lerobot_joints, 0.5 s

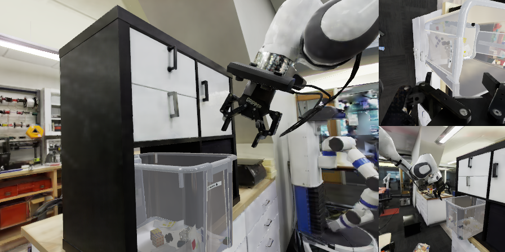R joints 4 -18 0 -142 -6 154 100, 554 42 390, 49 -1 -87, 87 -1 49, 88. Camera 370 521 408, 58 -82 5, -81 -58 -5
{"j1.pos": 4.5, "j2.pos": -17.9, "j3.pos": 0.3, "j4.pos": -142.0, "j5.pos": -6.3, "j6.pos": 153.8, "j7.pos": 100.1, "grip.pos": 100}

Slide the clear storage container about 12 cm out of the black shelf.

{"j1.pos": 4.4, "j2.pos": -19.5, "j3.pos": 0.3, "j4.pos": -143.7, "j5.pos": -6.4, "j6.pos": 154.1, "j7.pos": 100.1, "grip.pos": 100}
